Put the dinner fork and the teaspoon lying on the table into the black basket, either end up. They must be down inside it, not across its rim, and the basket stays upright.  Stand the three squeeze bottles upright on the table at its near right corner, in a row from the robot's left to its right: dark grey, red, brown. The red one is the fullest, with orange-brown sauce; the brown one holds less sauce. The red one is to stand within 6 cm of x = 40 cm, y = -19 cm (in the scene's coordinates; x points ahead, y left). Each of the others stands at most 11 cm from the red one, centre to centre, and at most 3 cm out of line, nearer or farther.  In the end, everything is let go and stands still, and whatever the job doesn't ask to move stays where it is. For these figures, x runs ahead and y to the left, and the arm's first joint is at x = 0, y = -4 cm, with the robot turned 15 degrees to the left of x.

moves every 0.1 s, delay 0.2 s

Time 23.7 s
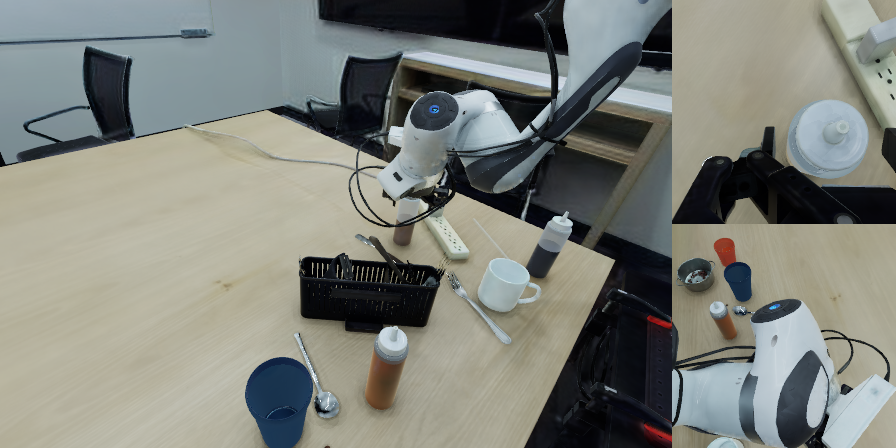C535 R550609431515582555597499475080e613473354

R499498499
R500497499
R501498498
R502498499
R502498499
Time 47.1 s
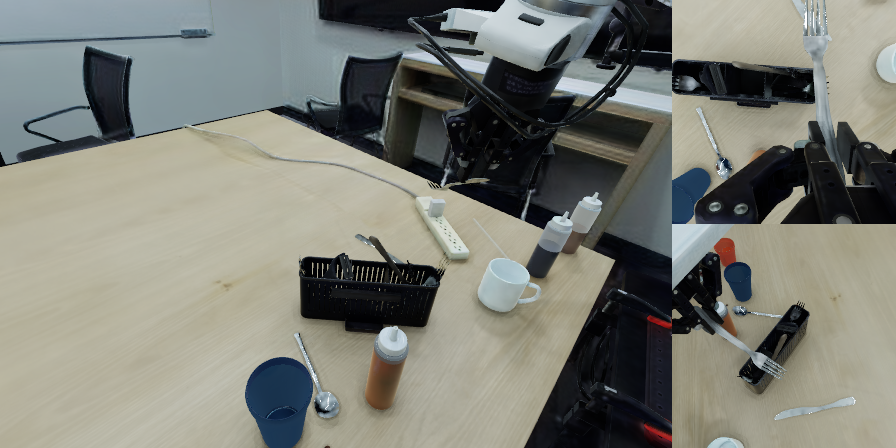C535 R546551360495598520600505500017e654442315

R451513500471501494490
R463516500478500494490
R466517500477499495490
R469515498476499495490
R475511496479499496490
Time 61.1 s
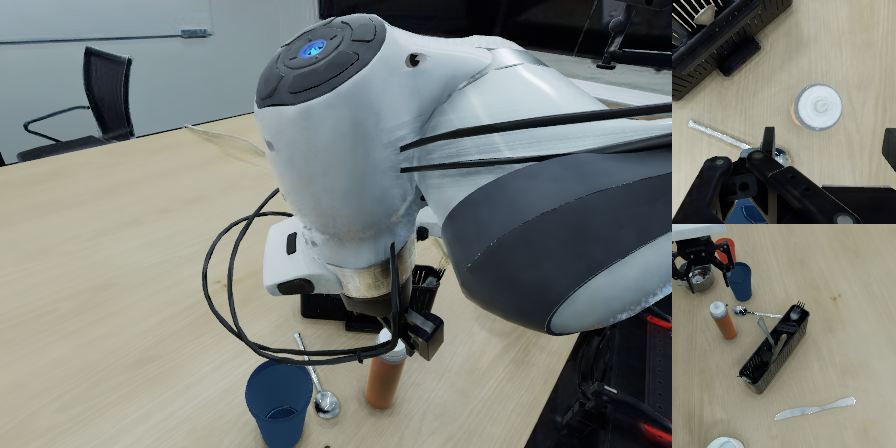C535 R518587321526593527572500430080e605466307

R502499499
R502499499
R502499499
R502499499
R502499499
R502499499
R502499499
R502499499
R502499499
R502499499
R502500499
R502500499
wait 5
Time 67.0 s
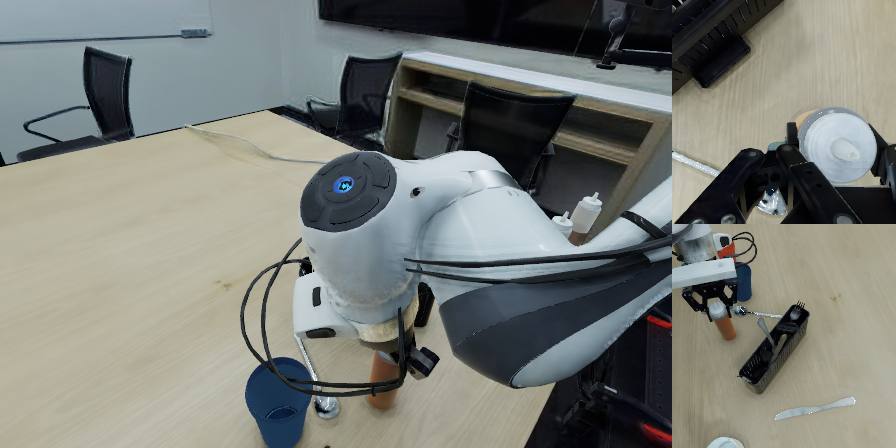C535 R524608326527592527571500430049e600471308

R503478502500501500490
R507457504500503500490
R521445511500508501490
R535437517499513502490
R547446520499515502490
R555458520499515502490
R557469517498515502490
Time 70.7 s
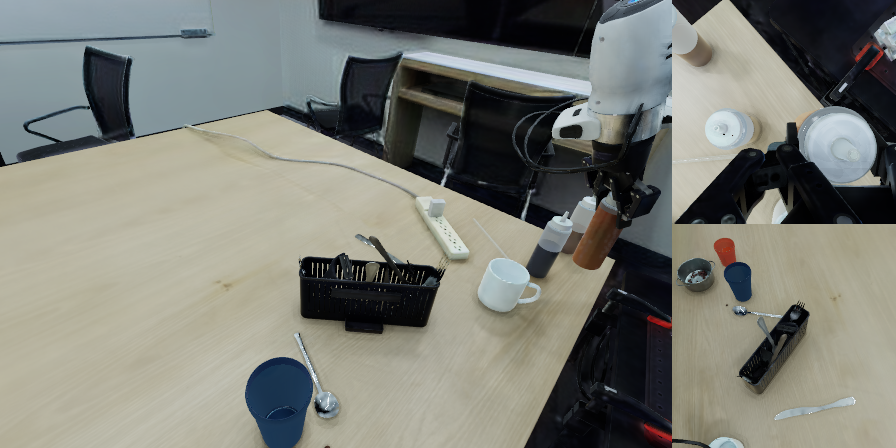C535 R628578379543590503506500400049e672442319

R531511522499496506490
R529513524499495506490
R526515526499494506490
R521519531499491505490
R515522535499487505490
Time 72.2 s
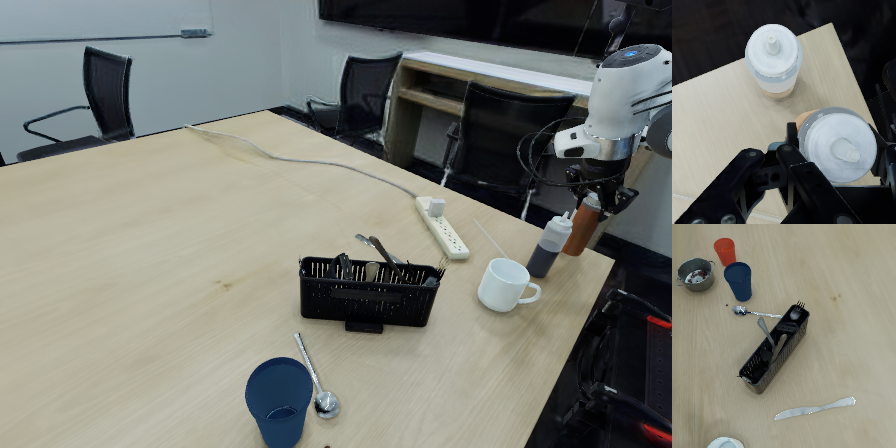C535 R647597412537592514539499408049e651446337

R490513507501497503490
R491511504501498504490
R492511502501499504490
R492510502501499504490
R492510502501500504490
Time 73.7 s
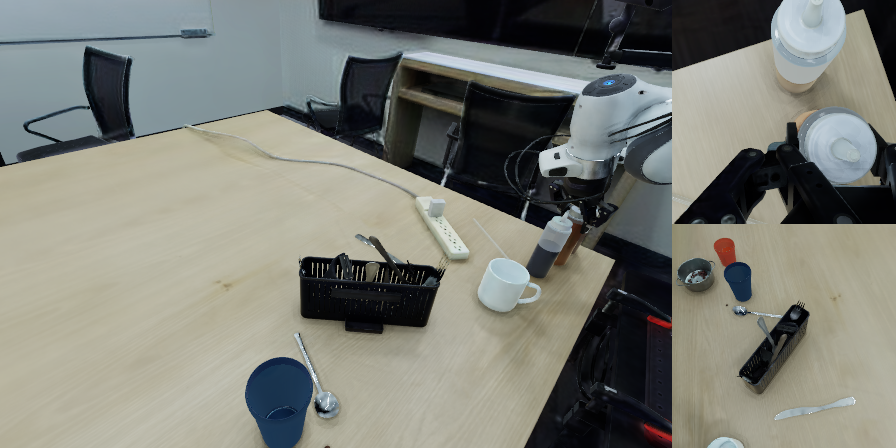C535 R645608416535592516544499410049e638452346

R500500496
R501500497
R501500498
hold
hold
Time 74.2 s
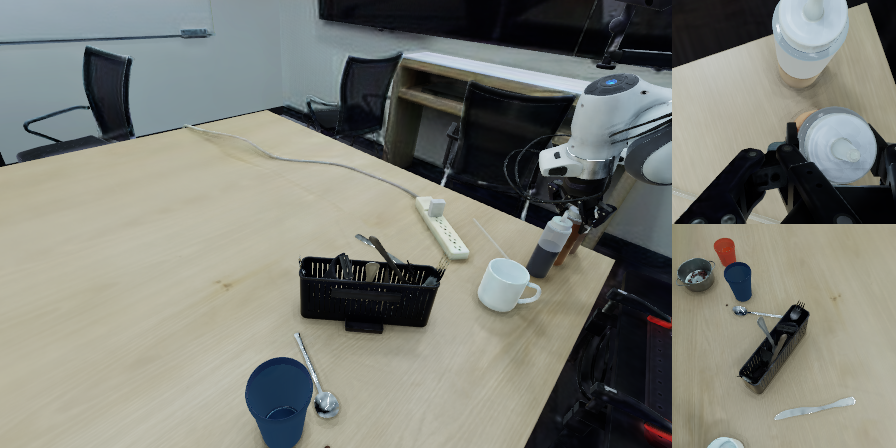C535 R644608416534593517543500410049e639452346

R501499498
R501499498
R501499498
hold
hold
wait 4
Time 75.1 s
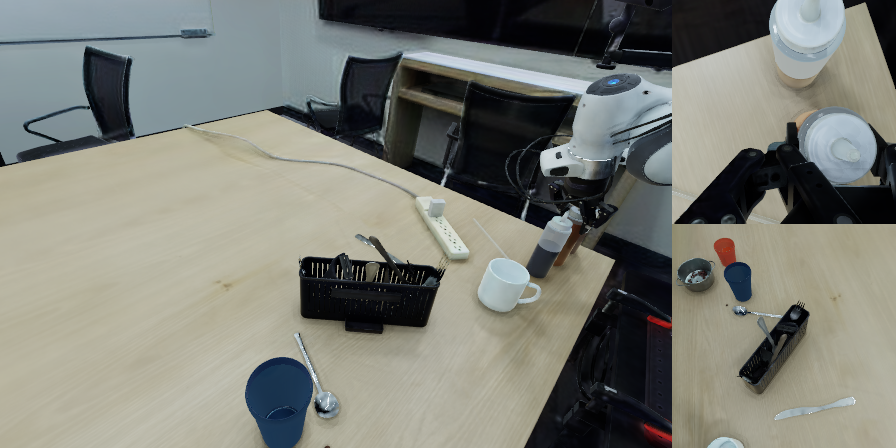C535 R644608415533593516543500410049e639452346

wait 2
R499499501500500499525
R499499501500500499525
R500499501500500499525
R501499501500500499519
R502500501500500499510
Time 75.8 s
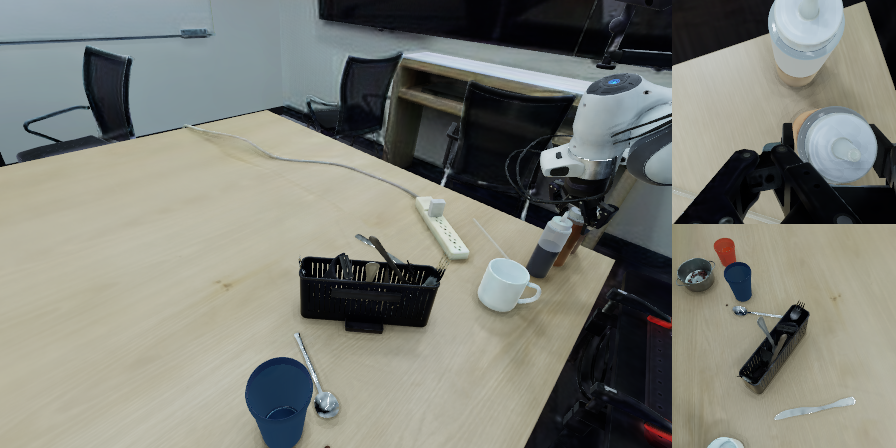C535 R644608415533593517544500410059e639452346

R502500501
hold
hold
R494480498
R487459495500498500500
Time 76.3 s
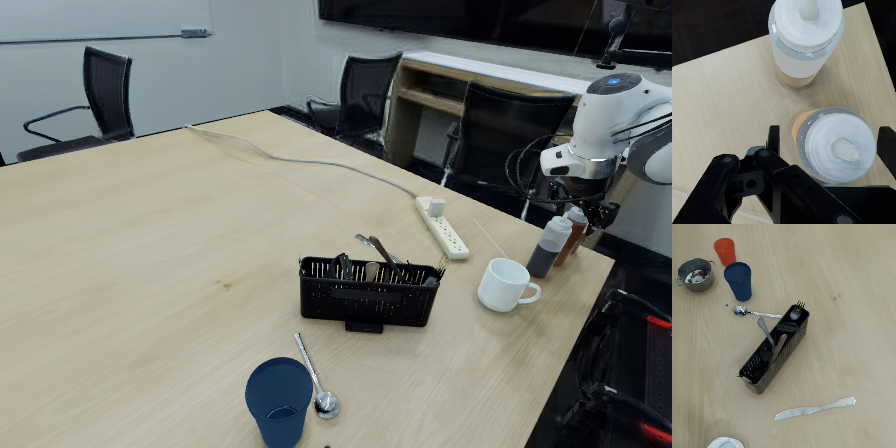C535 R644607415534593516544500410073e640451345

R472447485499495502500
R460443476499491504500
R457456467499489505500
R457471461499488504500
R461483460499488503500
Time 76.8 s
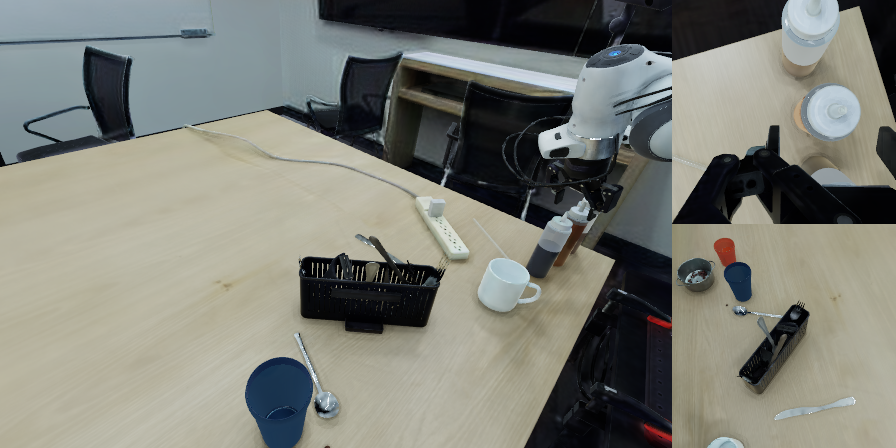C535 R637595413534593517548499412073e649446336

R463492462499489502500
R463497464499490502500
R463500466500490502500
R463503466500491502500
R462505466500492502500
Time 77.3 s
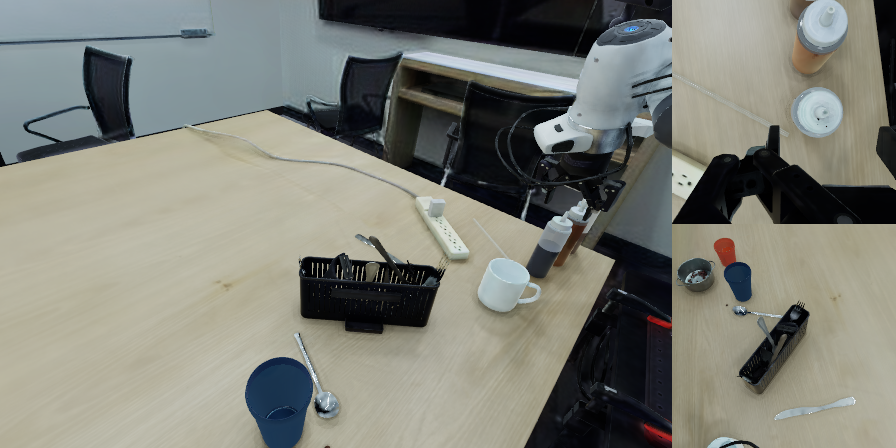C535 R622589400528594520561499421073e659443328

R462506466500493502500
R461507465499493502500
R460509465499493502500
R460511465499493502500
R460513466499493502500
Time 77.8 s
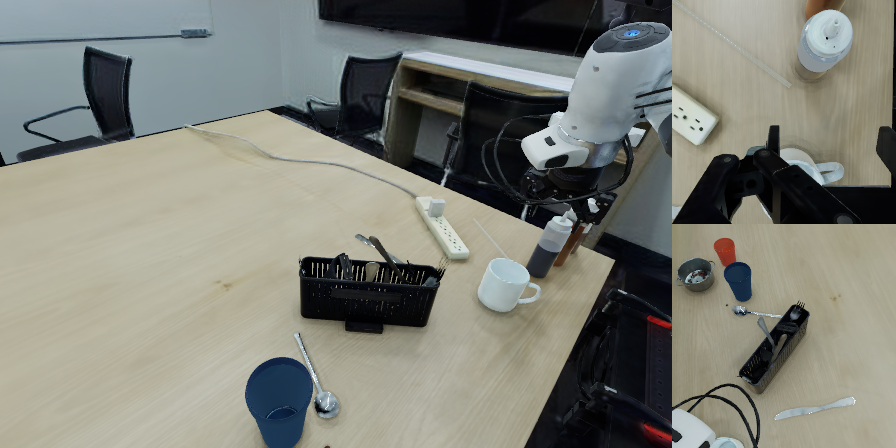C535 R608590388524594523571499430073e657442326

R459515466499493502500
R458516467499493502500
R456517468499493503460
R455517469499493503460
R454517470498493502460
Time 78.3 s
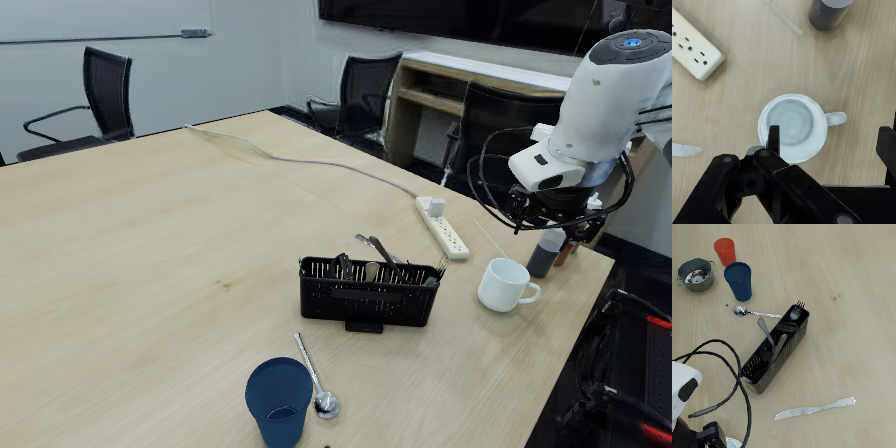C535 R596591376520595525580499440072e652443324

R454518470498493502468
R453518470498493502477
R453519470498492502486
R452520470498492502495
R452520470498491502500
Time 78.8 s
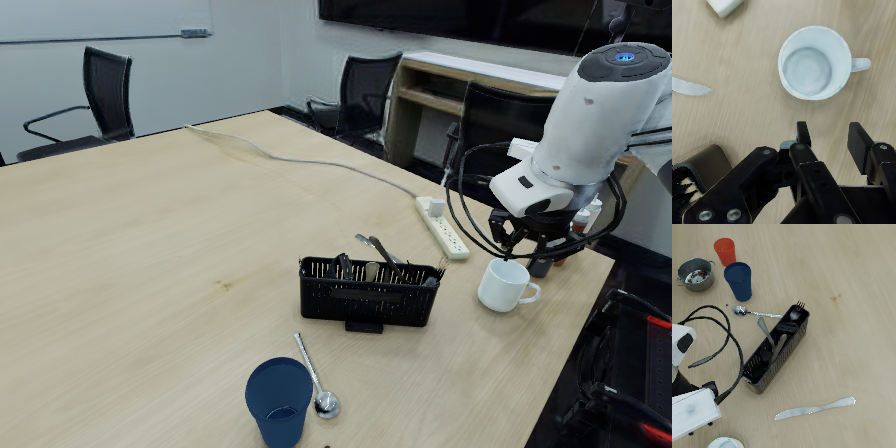C535 R582594364516595526586499449032e644444323

R452520470498491502500
R451521470497491501500
R450522470497491501500
R450522470496490501500
R449523471496490501500
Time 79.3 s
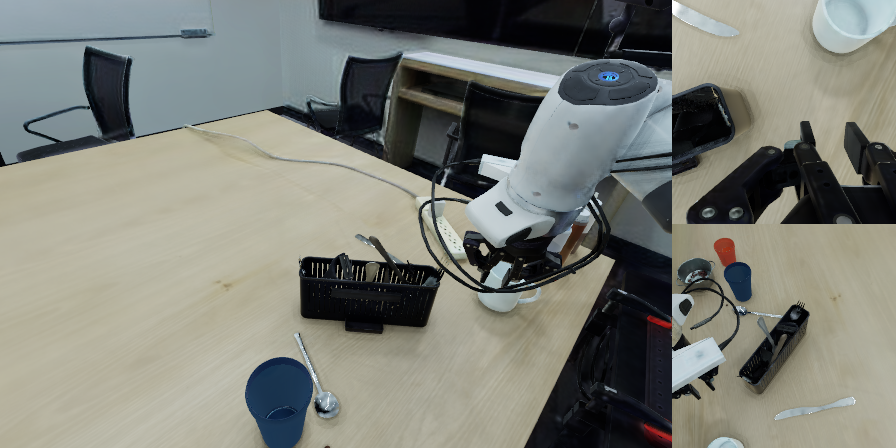C535 R567597354512596527592500460029e635447321

R449524471496489501500
R449524472496489501500
R448525473496489501500
R447525474496488501500
R446526475495488501500
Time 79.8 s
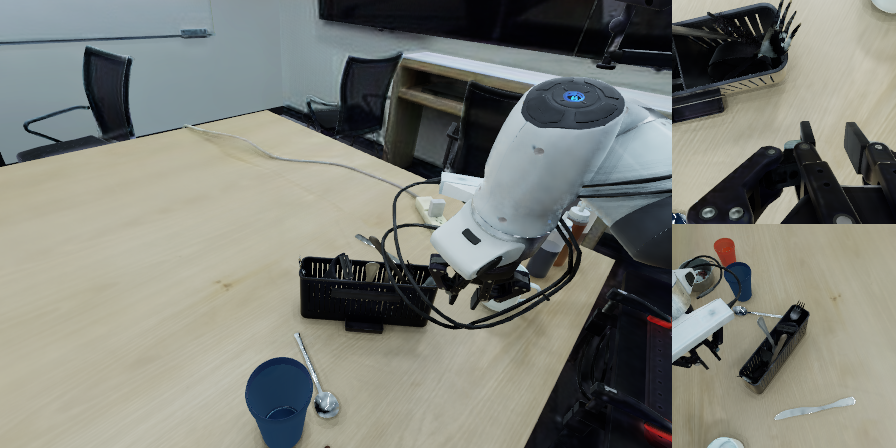C535 R552600345508596527596499474029e625451319

R445527478495488501500
R444527481495487501500
R444528483495487500500
R444529488494487500500
R444529491494486500500
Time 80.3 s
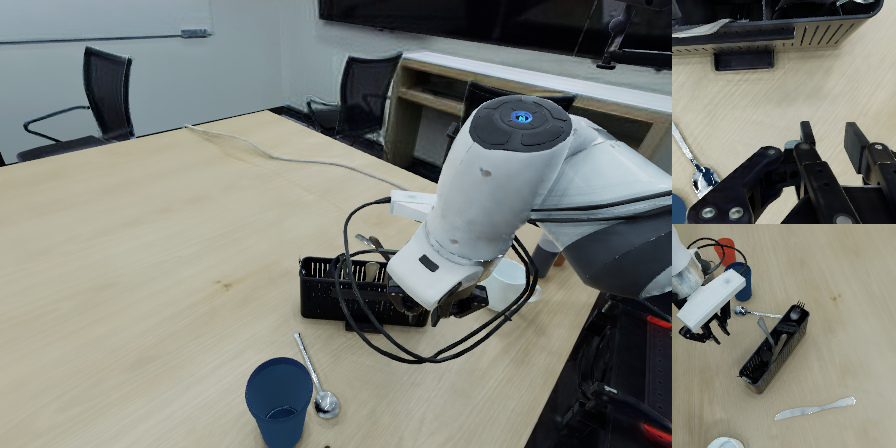C535 R535603339503597526600500490029e615457319

R445530495494486499500
R445530499494486499500
R446531502493486498500
R446532504493486498500
R448535507493486498500
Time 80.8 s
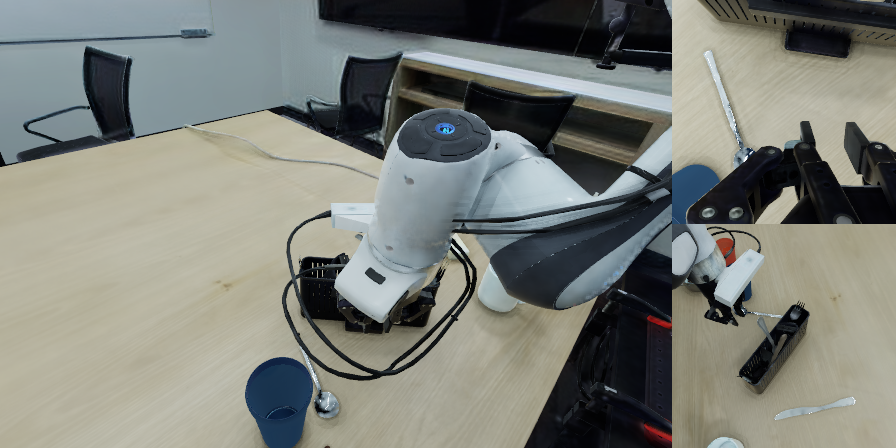C535 R517608338498597523600500510029e605466322

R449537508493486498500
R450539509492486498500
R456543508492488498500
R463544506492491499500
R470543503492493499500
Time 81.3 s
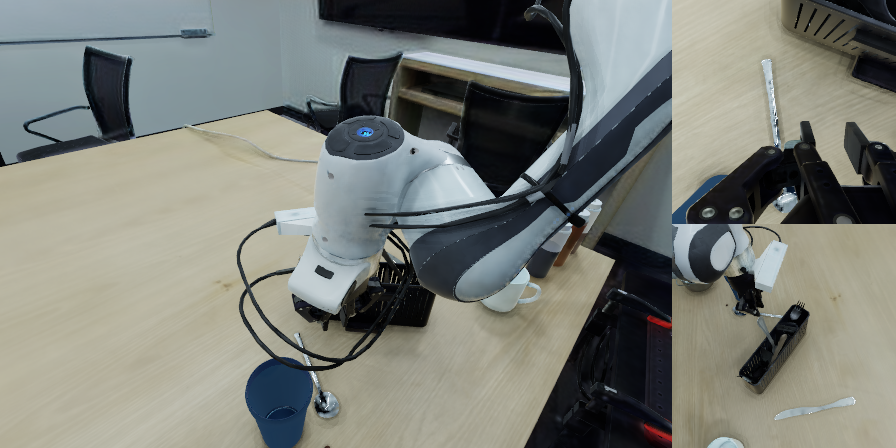C535 R501613344496598519596498529029e597478328

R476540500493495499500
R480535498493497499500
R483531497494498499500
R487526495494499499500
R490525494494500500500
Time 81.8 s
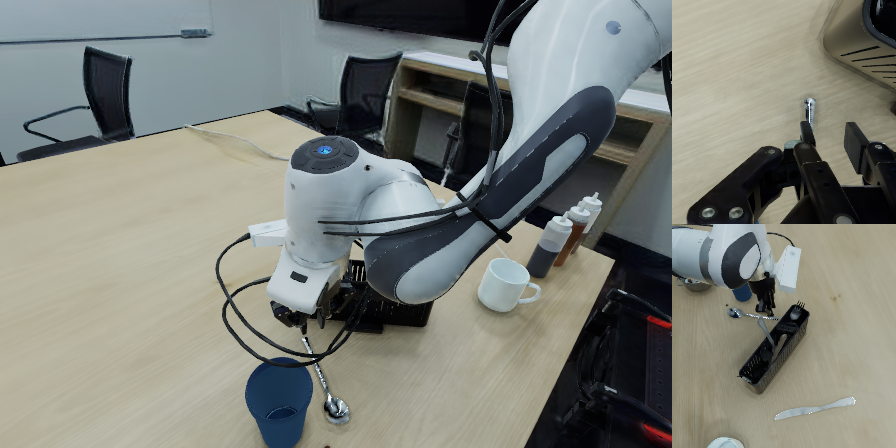C535 R493622348496599515592498539029e592489333

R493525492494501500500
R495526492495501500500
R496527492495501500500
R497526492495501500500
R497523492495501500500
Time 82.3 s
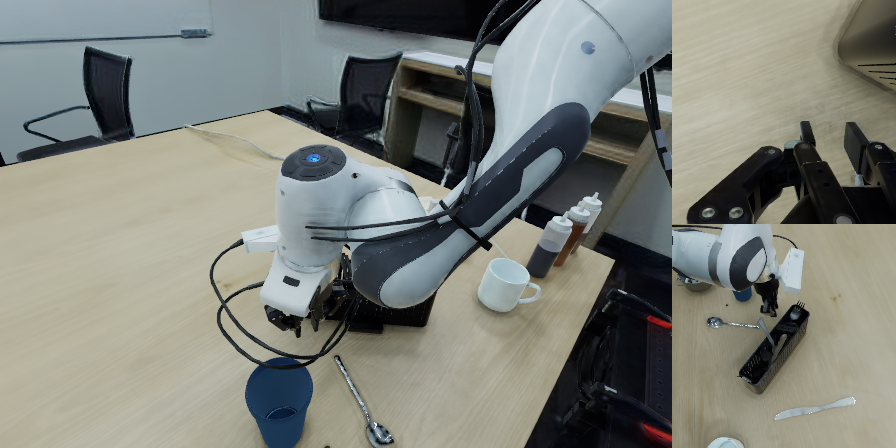C535 R490625349496599514591498541029e590493334

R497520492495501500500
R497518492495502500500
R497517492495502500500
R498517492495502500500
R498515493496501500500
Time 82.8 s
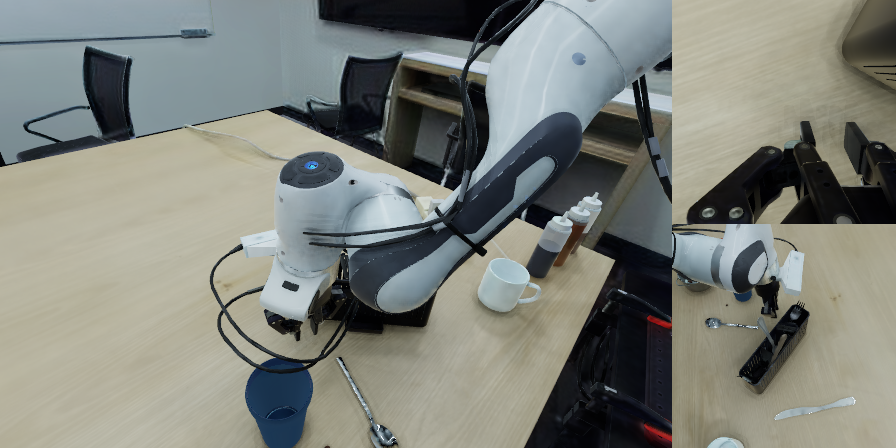C535 R490627349496599513591498541029e589496335

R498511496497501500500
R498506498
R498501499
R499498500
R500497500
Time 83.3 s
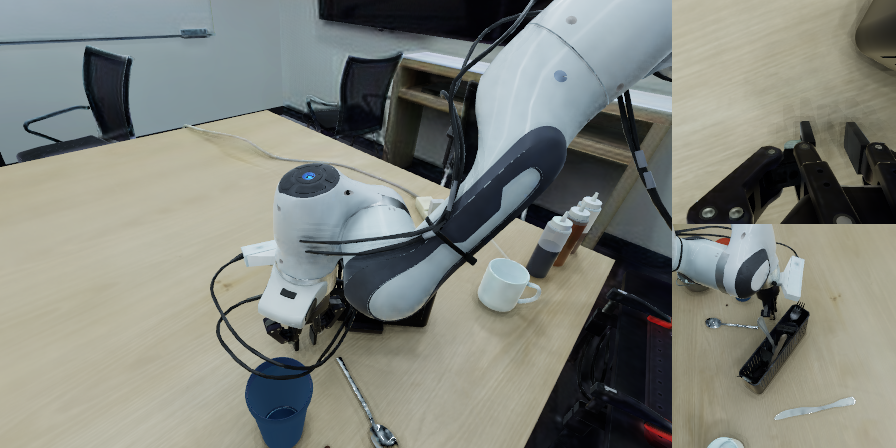C535 R490632347497600509592499540029e588499336

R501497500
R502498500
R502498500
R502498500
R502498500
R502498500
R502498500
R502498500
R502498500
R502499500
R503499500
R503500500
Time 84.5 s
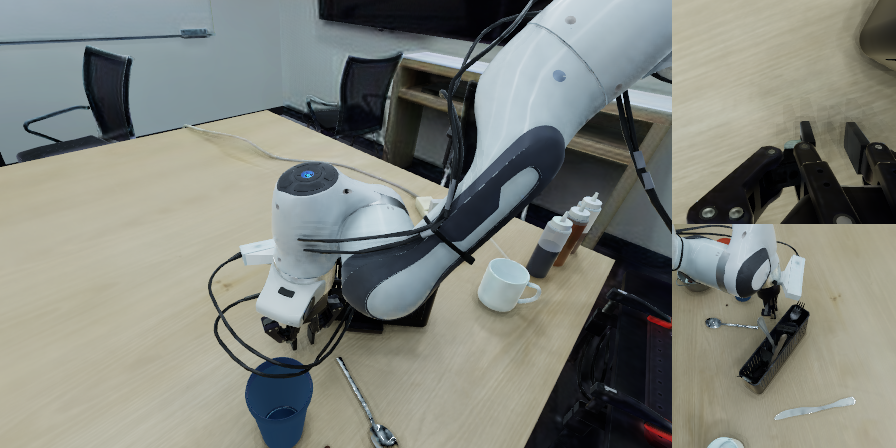C535 R489631347496600509592500540029e588499336

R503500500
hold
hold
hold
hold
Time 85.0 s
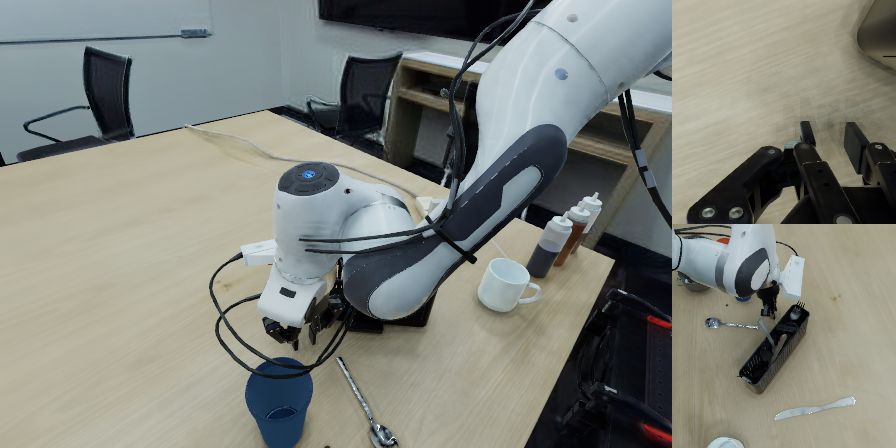C535 R490631347497600509592499540029e588499336

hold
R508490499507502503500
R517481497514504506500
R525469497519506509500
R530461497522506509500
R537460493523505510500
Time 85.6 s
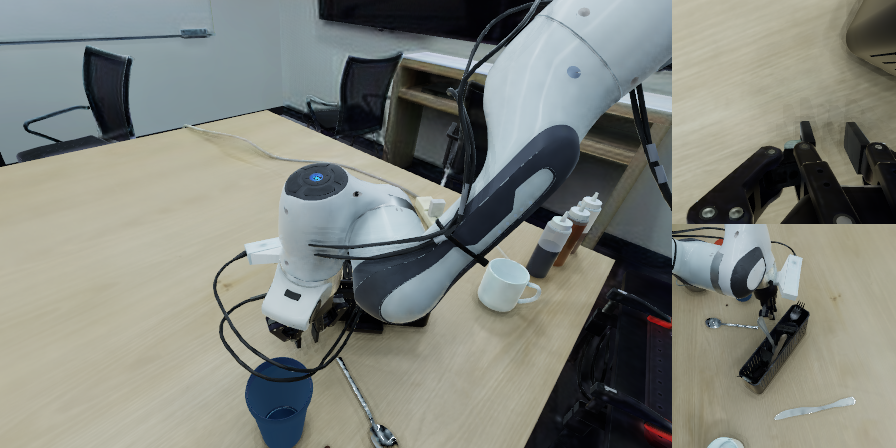C535 R491630347494599515592499538029e589495332

R542463490523503510500
R545473482522501510500
R546482474520499510500
R542490468519497510500
R538495464519495510500
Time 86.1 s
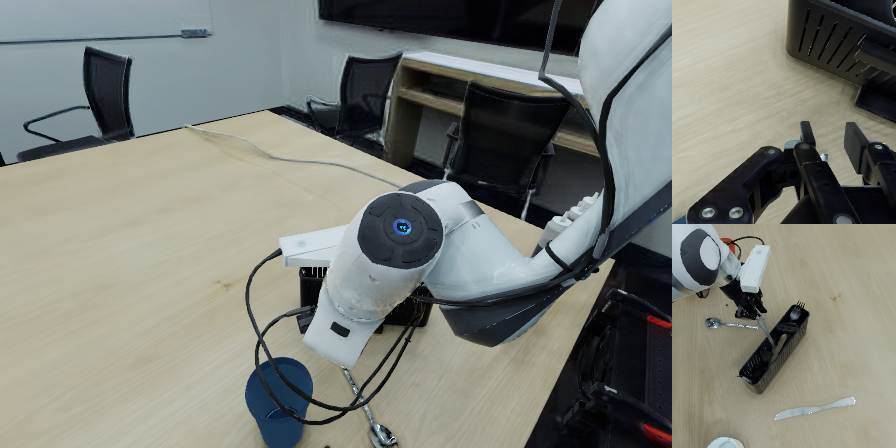C535 R504618345486588544594498534029e595479313

R529500460519494511500
R522503458520494511500
R512507458520494511500
R502511460519495511500
R494512471515495509500
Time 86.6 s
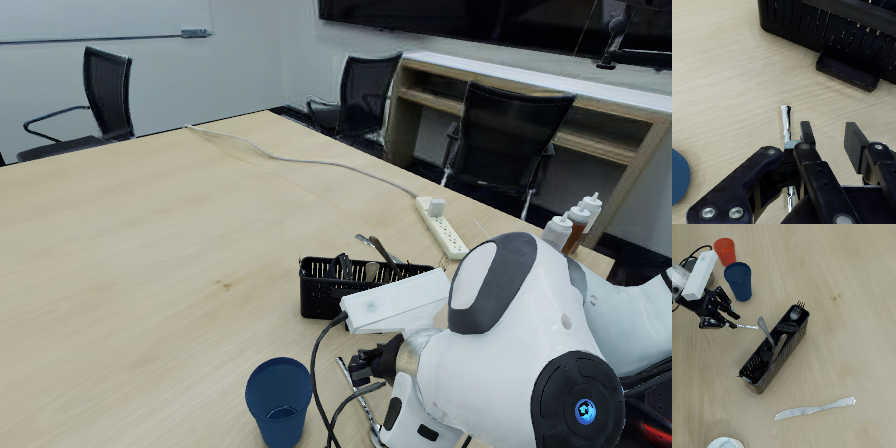C535 R518617331475573563592498538029e601475292

R489517480512496508500
R483518486510496507500
R479519489508496507500
R479519489507496506500
R480518488506496506500
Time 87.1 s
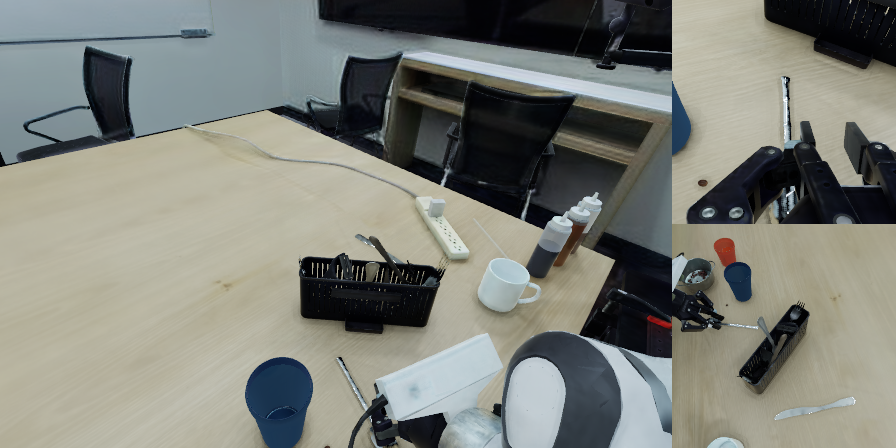C535 R523620322469561573591498540029e603480279

R481514489505496505500
R482513490503497504500
R483513491502497504500
R484514491502497504500
R485516492502497504500
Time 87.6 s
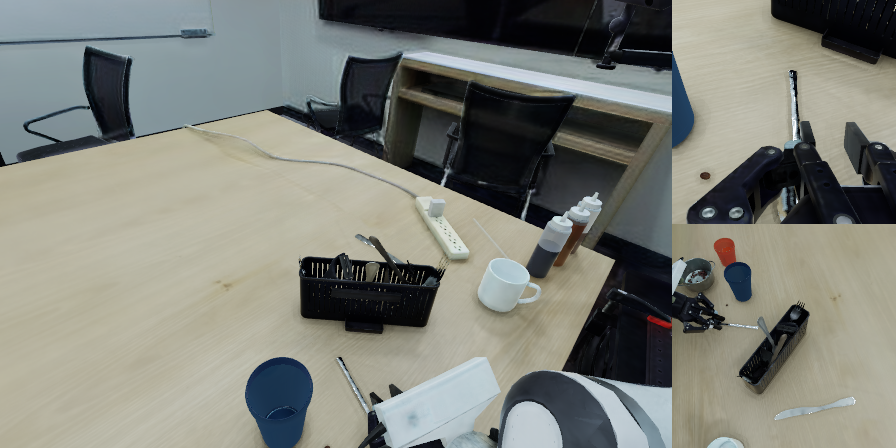C535 R521624320467557575591497541029e602486275

R485516491502497504500
R485514491502497503500
R485511490501497503500
R486509491501497503500
R486507491501497503500
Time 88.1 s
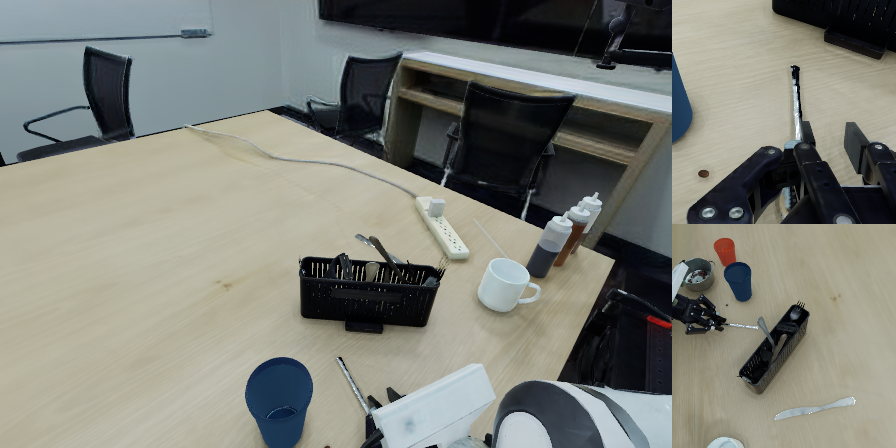C535 R521627321467556576591498541029e601488274

R487507491501497503500
R487507491501497503500
R489507493501498503500
R492507496
R495505499
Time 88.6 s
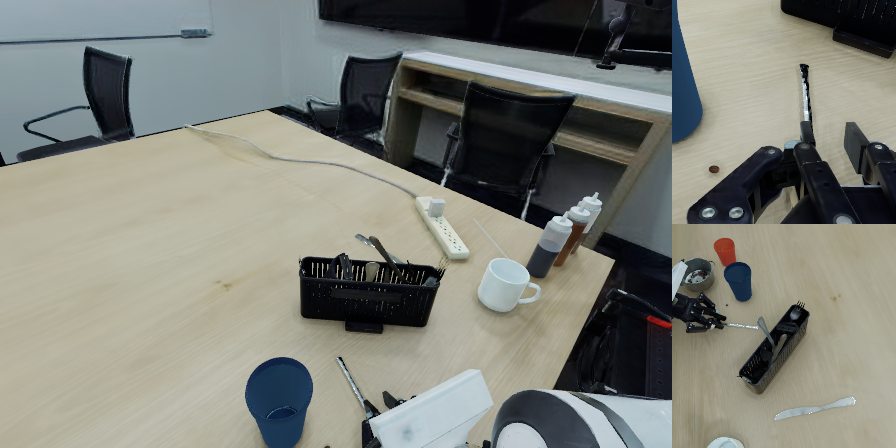C535 R519627319465555576590499543029e600489274

R498502501
hold
R501498501
R502498500
R502498499
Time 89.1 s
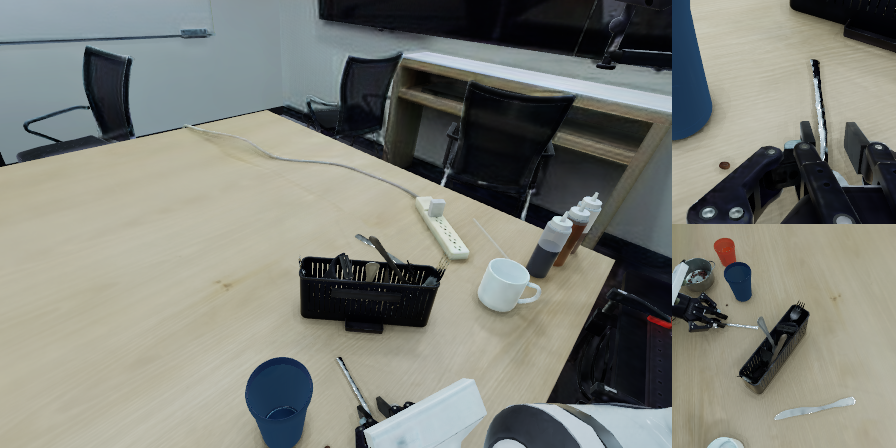C535 R517629318463554576590500544029e599492274

R502498499
R502498499
R502498499
R502498500
R502498500
R502498500
R502498500
R502498500
R503499501
R503499501
R502500501
hold
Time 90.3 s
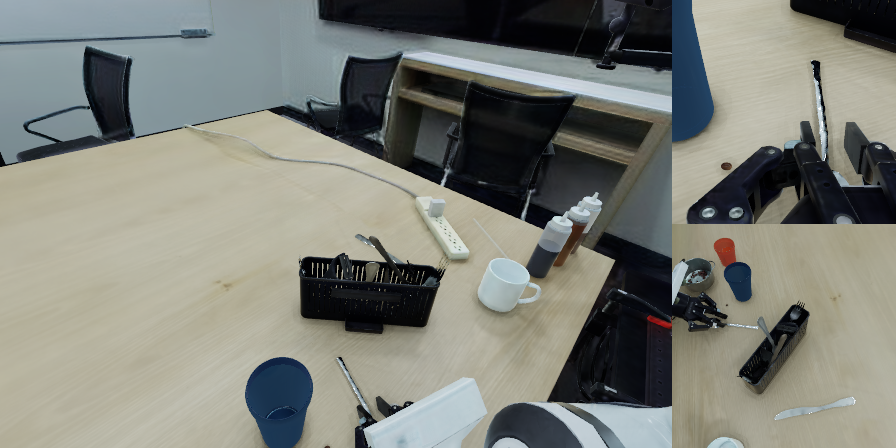C535 R517629318463554576590500543029e599492274

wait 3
R498502499
R496504498
R495505498500501500500
R494508498
R494510499
R494513500
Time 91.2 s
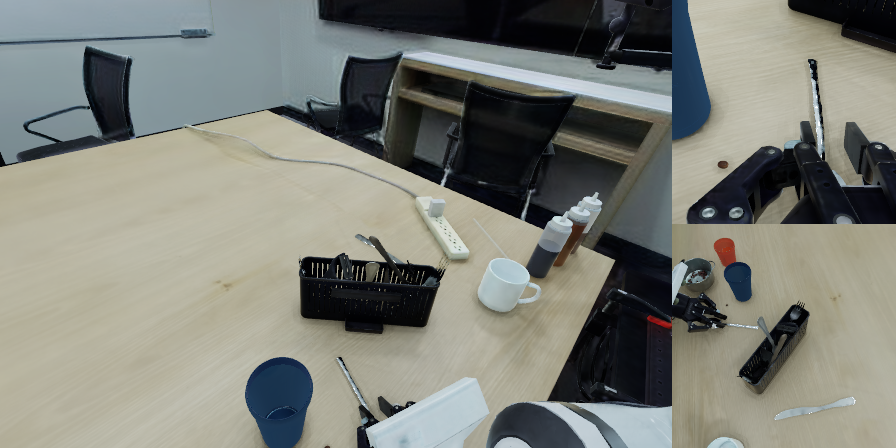C535 R518629318464555576590500543029e599491274

R494515501
R494517501
R494519501
R493519501
R493519501
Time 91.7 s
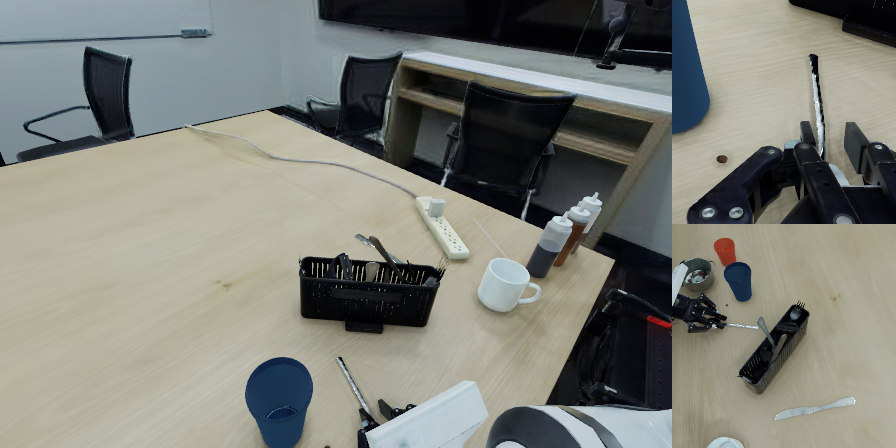C535 R518631318464555575590500544029e599492274

R493519501
R493519501
R494518501
R500500500500500500500
R500500500
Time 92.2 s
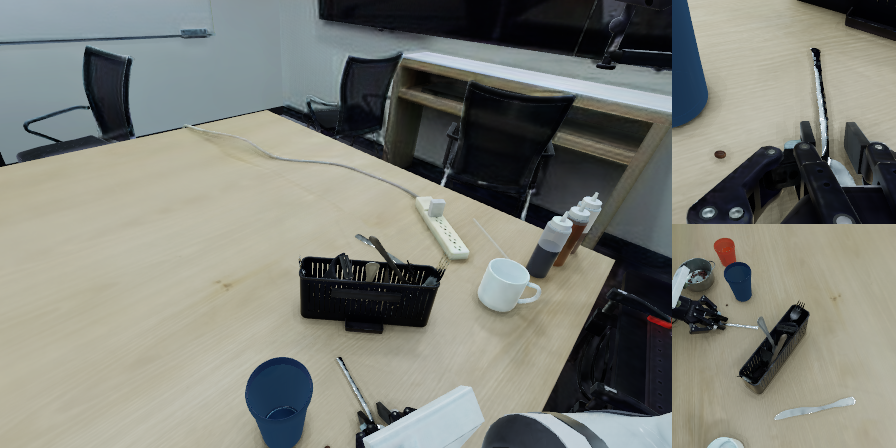C535 R517633318464554576590499544029e598494274

hold
hold
R500500500500500500471
R501500500500500501471
R501500500500500501473
R501500500500500501483
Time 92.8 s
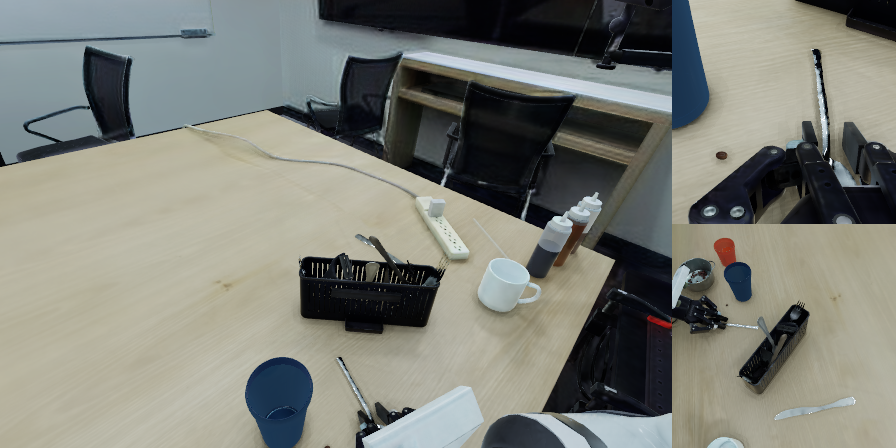C535 R517633318464554576590499544022e598494274

R500500500500500501491
R500500500500500501491
R500500500500500501491
hold
R500486500
R500472500499500500491
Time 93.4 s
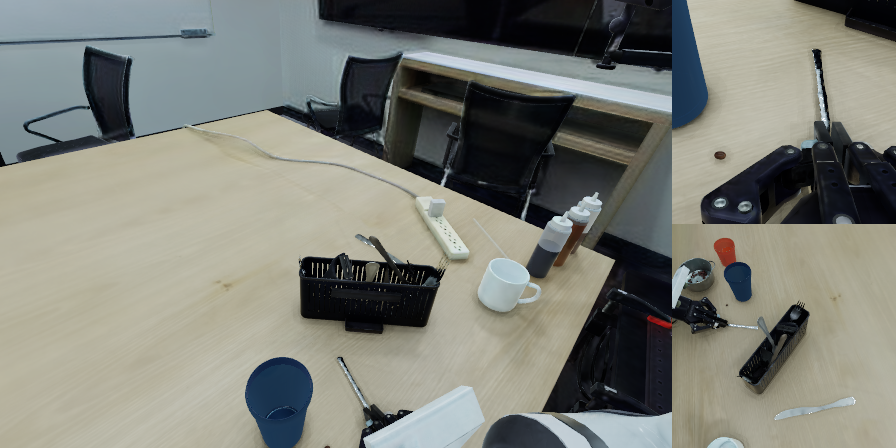C535 R517633318463554576590499544008e598494274

R501458501496501498491
R503449503493503496491
R507446506488504493491
R512448508484506491491
R517452511480507489491
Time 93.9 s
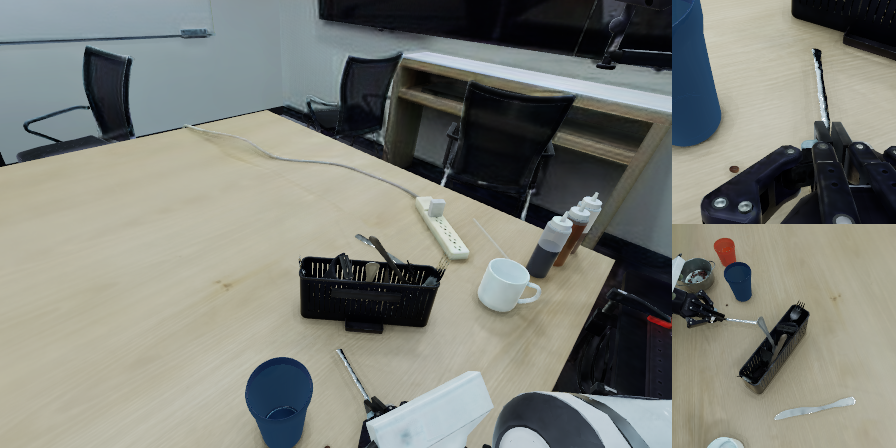C535 R517623317464556574590501543008e601486277

R520455512478507488491
R521457513477506488491
R522458514476505489491
R522460515477505490491
R522461516477504491491
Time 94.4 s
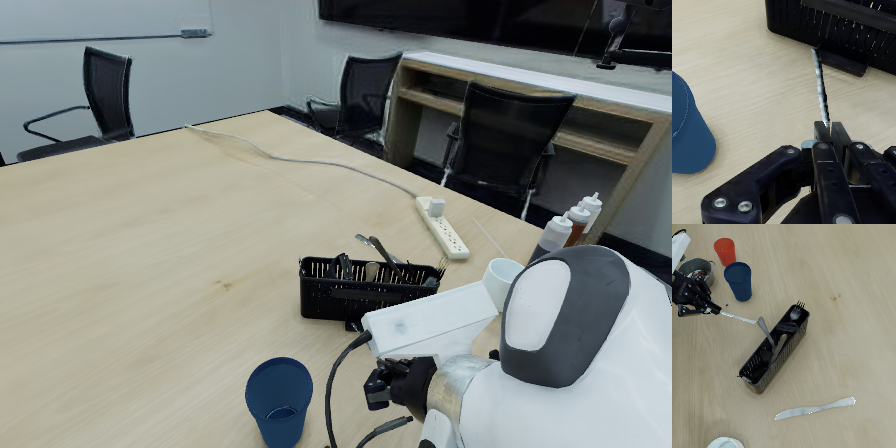C535 R521606322476574563594500535008e608467292

R522462517478503492491
R521462518478502493491
R519463520479501494491
R517463521479501495491
R515463523479501495491
